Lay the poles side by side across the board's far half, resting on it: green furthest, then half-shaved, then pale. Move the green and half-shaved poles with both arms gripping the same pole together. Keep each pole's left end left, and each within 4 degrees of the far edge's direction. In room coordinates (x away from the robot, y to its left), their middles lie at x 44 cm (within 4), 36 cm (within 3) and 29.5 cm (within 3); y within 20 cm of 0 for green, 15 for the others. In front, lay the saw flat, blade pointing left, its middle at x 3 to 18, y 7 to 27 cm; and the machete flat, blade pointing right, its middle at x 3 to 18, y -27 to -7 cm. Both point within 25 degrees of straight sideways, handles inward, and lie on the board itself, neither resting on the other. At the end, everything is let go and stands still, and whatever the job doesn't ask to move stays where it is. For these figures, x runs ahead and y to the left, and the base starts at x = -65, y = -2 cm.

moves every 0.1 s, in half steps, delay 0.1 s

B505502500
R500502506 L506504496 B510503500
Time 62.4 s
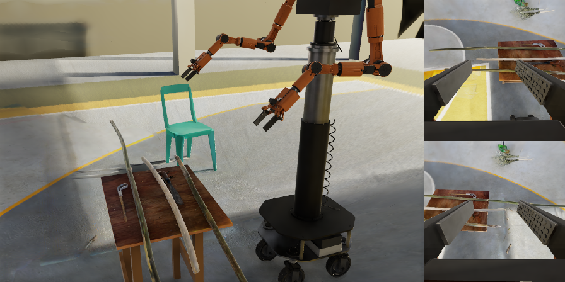C519 R458600790430566473463499593072e585559845 L546613612431567473465502594072e677561656 E500556

R500502506 L506504496 B514505500
R499502504 L503502497 B517506499
B518507500
B519507500
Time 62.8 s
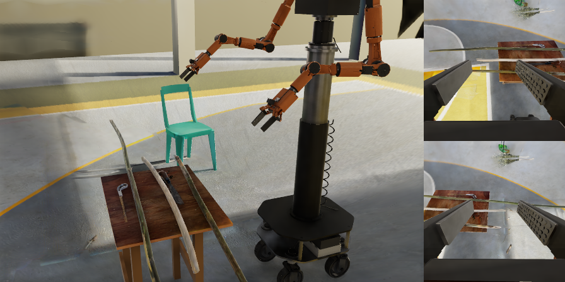C519 R456600788430566472463499593072e584559843 L544613610431567473465502594072e676561655 E500556

B519507500
B519507500
B519507500
B519507500
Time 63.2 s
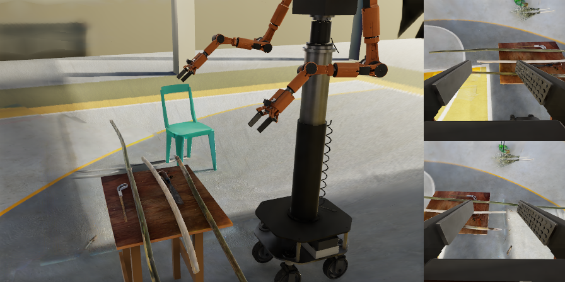C519 R451600785430566472463499593072e579559840 L540613607431567473465502594072e671561651 E500556

B519507500
B519507500
B519507500
B519507500
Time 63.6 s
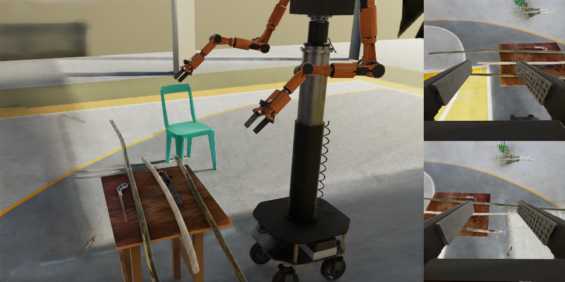C519 R447600782430566472463499593072e575559837 L536613604431567473465502594072e667561648 E500556

B519507499
B518507499
B518508500
B518508500
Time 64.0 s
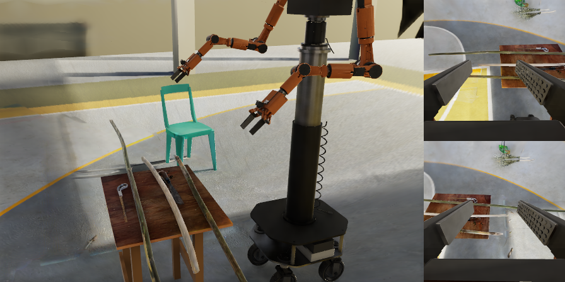C519 R444600779430566472463499593072e571559833 L532613601431567473465502594072e663561645 E500556

B519507500
B519507500
B519507500
B519507500
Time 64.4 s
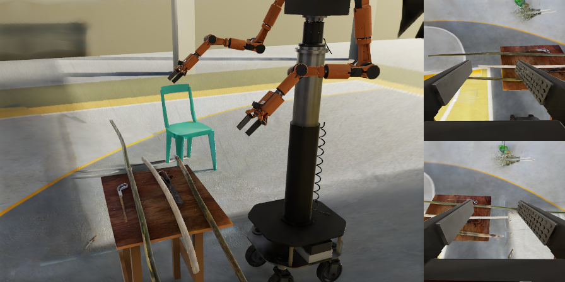C519 R440600775430566472463499593072e568559830 L528613597431567473465502594072e660561642 E500556

B519507500
B519507500
B519507500
B519507500
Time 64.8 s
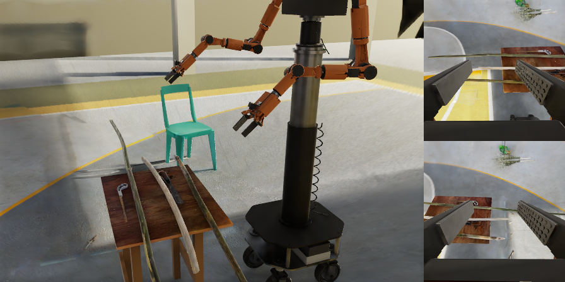C519 R436600772430566472463499593072e564559827 L524613594431567473465502594072e656561639 E500556

B519507500
B519507499
B518507499
B518508500
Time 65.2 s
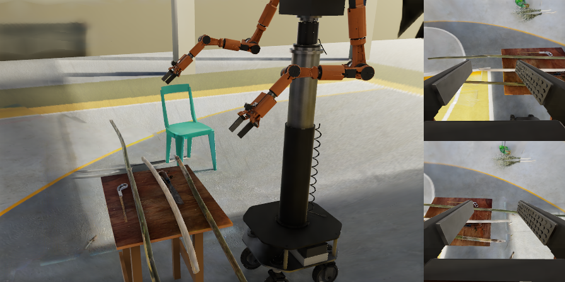C519 R432600769430566472463499593072e560559824 L520613591431567473465502594072e652561636 E500556

B518508500
B519507500
B519507500
B519507499
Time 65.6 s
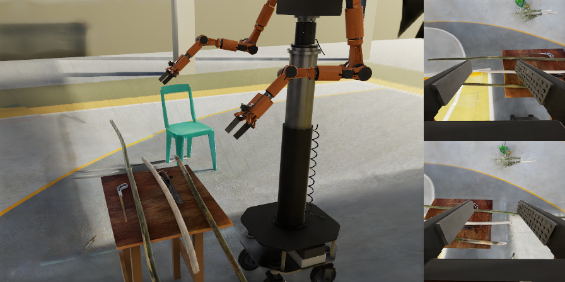C519 R428600766430566472463499593072e556559821 L516613588431567473465502594072e648561632 E500556

B519507500
B519507500
B519507500
B519507500
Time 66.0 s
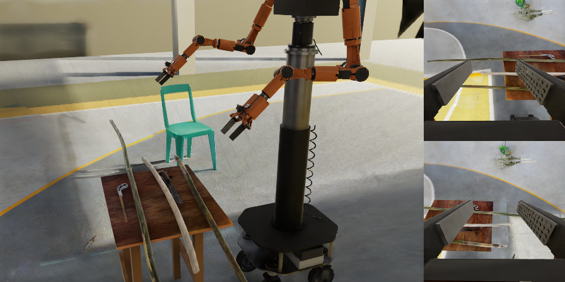C519 R424600763430566473463499593072e552559818 L512613585431567473465502594072e644561629 E500556

B519507499
B519507500
B519507500
B518507500
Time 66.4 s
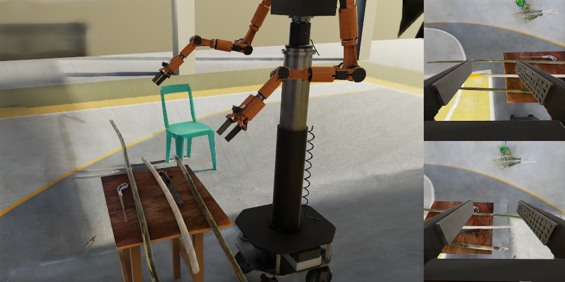C519 R420600760430566473463499593072e548559815 L508613582431567473465502594072e640561626 E500556

B518507500
B518508500
B519508499
B519508499
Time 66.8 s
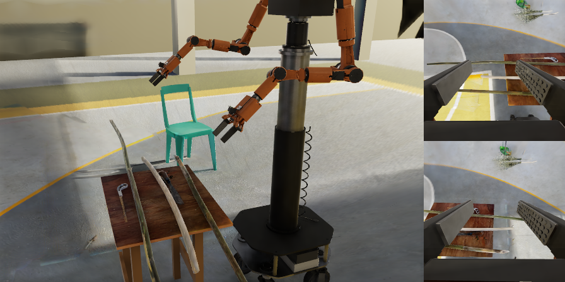C519 R417600757430566473463499593072e544559811 L504613579431567473465502594072e636561623 E500556

B519507500
B519507500
B519507499
B519507500
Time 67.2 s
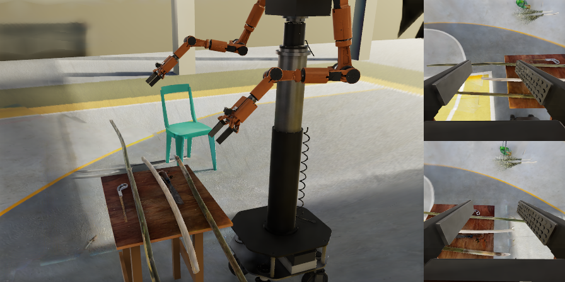C519 R413600754430566473463499593072e541559808 L500613576431567473465502594072e632561620 E500556

B519507500
B519507500
B519507500
B518507500
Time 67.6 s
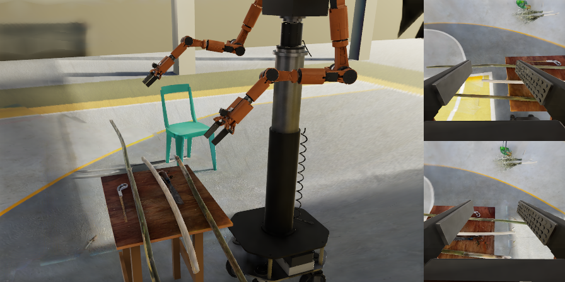C519 R409600751430566473463499593072e537559805 L496613572431567473465502594072e628561617 E500556

B518507499
B518507500
B519507500
B519507500
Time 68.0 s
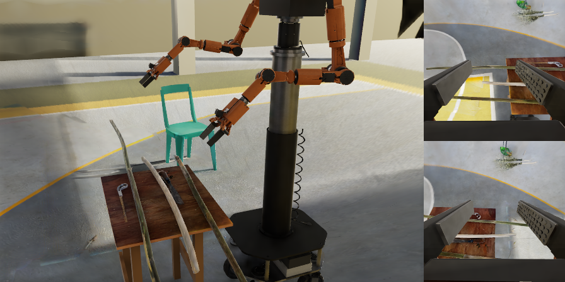C519 R405600748430566473463499593072e533559802 L493613569431567473465502594072e624561613 E500556

B519507500
B519507500
B519507500
B519507499
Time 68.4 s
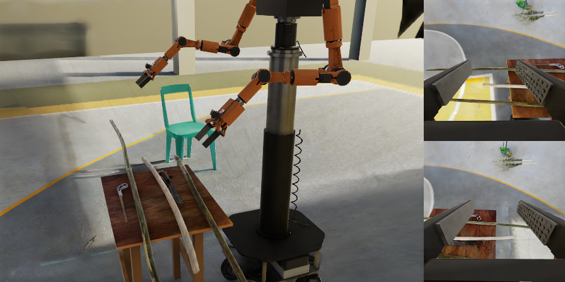C519 R401600744430566473463499593072e529559799 L489613566431567473465502594072e620561610 E500556

B519507500
B519508500
B518508499
B518508500
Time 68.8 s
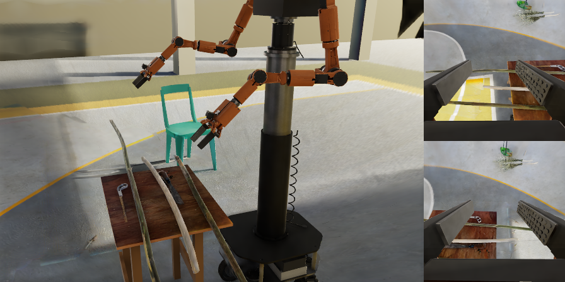C519 R397600741430566473463499593072e525559796 L485613563431567473465502594072e617561607 E500556

B518507500
B519507499
B519507499
B519507500
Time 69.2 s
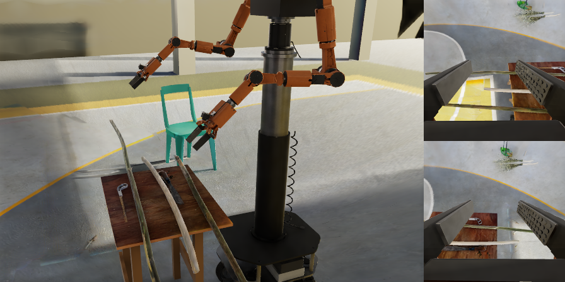C519 R393600738430566473463499593072e521559793 L481613560431567473465502594072e613561604 E500556

B519507500
B519507500
B519507500
B519507500
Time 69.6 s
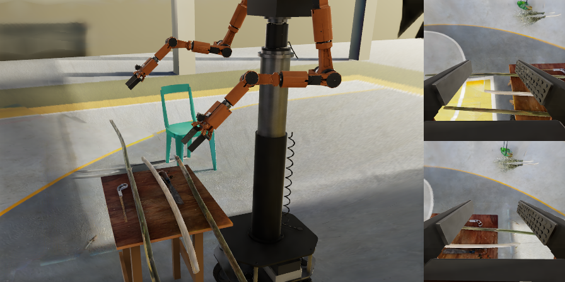C519 R389600735430566473463499593072e517559789 L477613557431567473465502594072e609561601 E500556

B519507500
B519507499
B518507499
B518507500
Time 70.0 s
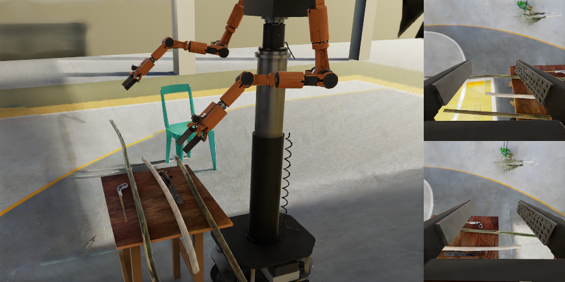C519 R385600732430566473463499593072e513559786 L473613554431567473465502594072e605561598 E500556

B518507500
B519507500
B519507500
B519507499
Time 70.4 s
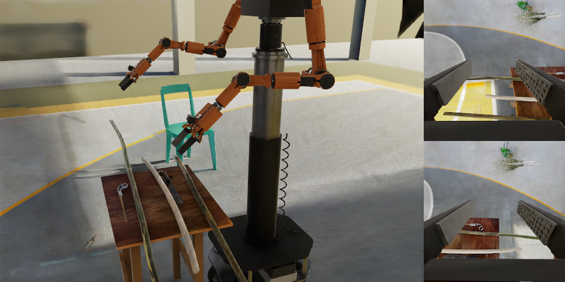C519 R382600729430566473463499593072e510559783 L469613551431567473466502594072e601561595 E500556

B519507499
B519508500
B519508500
B519508500
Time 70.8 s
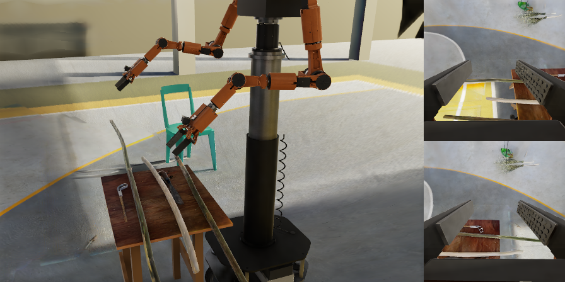C519 R378600726430566473463499593072e506559780 L465613548431567473466502594072e597561591 E500556

B519507500
B519507499
B518507499
B518507500
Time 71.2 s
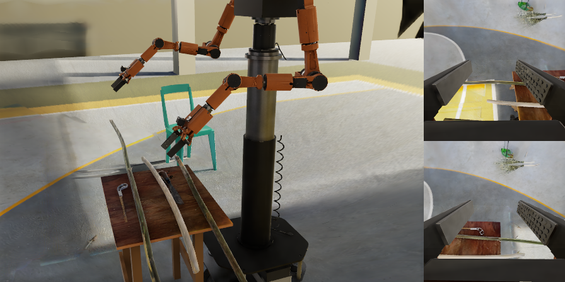C519 R374600723430566473463499593072e502559777 L461613544431567473466502594072e593561588 E500556

B518507500
B519507500
B519507500
B519507500
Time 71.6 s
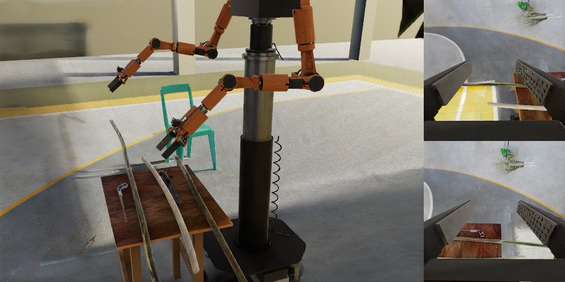C519 R370600720430566473463499593072e498559774 L457613541431567473466502594072e589561585 E500556

B519507500
B514506500
B509504500
B505503500
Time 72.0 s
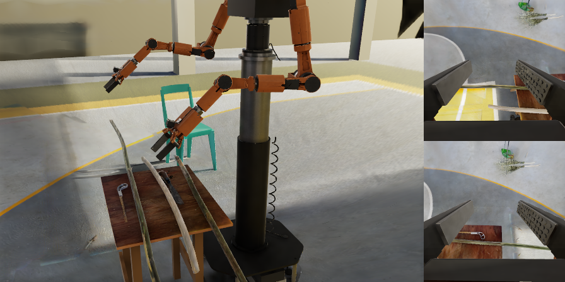C519 R366600717430566473463499593072e495559771 L454613538431567473466502594072e586561582 E500556

hold
hold
hold
hold
R511514498498508495464 L496512505498510495481
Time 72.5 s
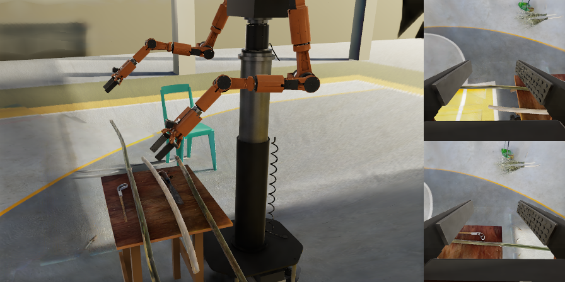C519 R366600716430566473463499593072e494559770 L453613538431567473466502594072e585561580 E500556

R523526496495518490464 L492524510495518490481
R533538491495524485475 L489532511495526485487
R539546487494528483494 L486538514494530483500
R541548488494530483500 L487540512492532482500
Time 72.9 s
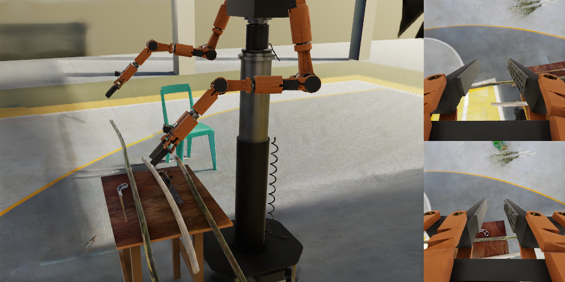C519 R371606716432571481478505597033e498559762 L452620540434572481481508598051e583559570 E500556

R541548488494528481500 L487538512492532482500
R541546488494528481500 L484536513493530485500
R538544489492530482500 L486538510493530485500
R539546487492530482500 L485538511494532483500
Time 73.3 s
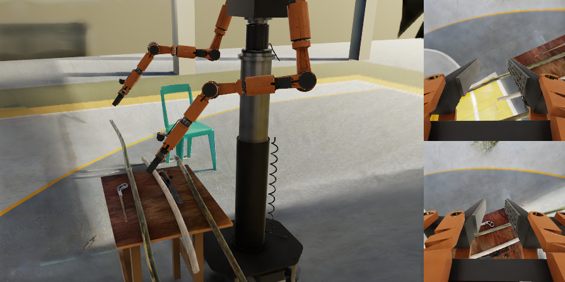C519 R380617714440580492502511599034e502558748 L449629544441580492507514599051e575554555 E500556

R539546487494528483500 L484536513494532483500
R539544487494528483500 L483536511492530482500
R540546490494530483500 L486540510492530482500
R540546490495528481500 L482538513494532483500
